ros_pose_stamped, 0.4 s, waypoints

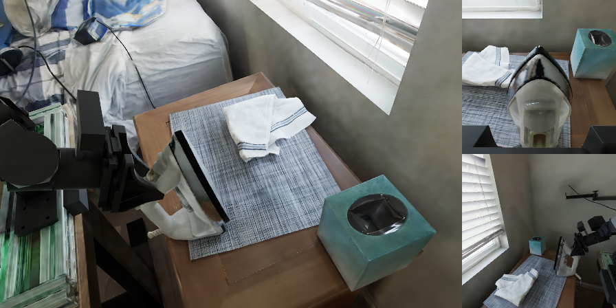R 201 -128 159, 86 -1 -51, -1 -100 -1, 33. Camera 253 -466 551, 17 65 -74, 91 -38 -13
pose: {position: {x: 0.2013, y: -0.1278, z: 0.1588}, orientation: {x: -0.868, y: 0.009, z: -0.496, w: 0.001}}
gripper: {position: 0.0332}

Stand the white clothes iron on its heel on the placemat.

pose: {position: {x: 0.1812, y: -0.1236, z: 0.1494}, orientation: {x: -0.869, y: 0.012, z: -0.495, w: 0.007}}
gripper: {position: 0.0261}
